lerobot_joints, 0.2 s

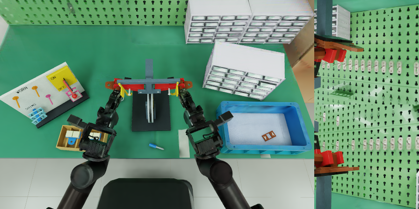R joints 5 -25 21 -126 -108 -11 -20, 508 -109 306, 92 38 0, 0 0 -100, 26. L joints 11 22 -17 -129 104 -12 22, 497 141 309, 96 -27 0, 0 -1 100, 20. Camera 138 -19 990, 43 1 -90, 2 -100 0
{"right_j1.pos": 5.5, "right_j2.pos": -24.9, "right_j3.pos": 21.3, "right_j4.pos": -125.6, "right_j5.pos": -108.5, "right_j6.pos": -10.5, "right_j7.pos": -19.8, "right_grip.pos": 24, "left_j1.pos": 10.8, "left_j2.pos": 21.7, "left_j3.pos": -16.8, "left_j4.pos": -129.4, "left_j5.pos": 104.0, "left_j6.pos": -11.6, "left_j7.pos": 22.4, "left_grip.pos": 19}

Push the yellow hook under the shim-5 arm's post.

{"right_j1.pos": 5.2, "right_j2.pos": -24.6, "right_j3.pos": 22.0, "right_j4.pos": -125.5, "right_j5.pos": -108.7, "right_j6.pos": -10.1, "right_j7.pos": -19.7, "right_grip.pos": 18, "left_j1.pos": 10.8, "left_j2.pos": 21.7, "left_j3.pos": -16.8, "left_j4.pos": -129.4, "left_j5.pos": 104.0, "left_j6.pos": -11.7, "left_j7.pos": 22.4, "left_grip.pos": 18}
